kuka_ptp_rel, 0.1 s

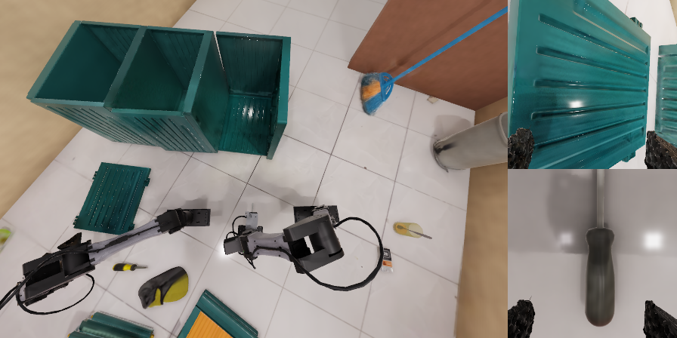R joints 105 116 61 -34 4 109, -72 12 93, 7 3 -100, -8 -100 -3, 69. L joints 116 156 125 -60 56 20, -86 817 128, 76 33 -56, 61 -6 79, 69. Camera 27 -14 892, 27 0 -96, -2 -100 -1

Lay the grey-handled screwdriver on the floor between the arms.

R: PTP_REL {A1 -0.01, A2 0.11, A3 0.01, A4 0.03, A5 0.03, A6 0.05}
R: GRIP(70.0)
L: GRIP(69.2)
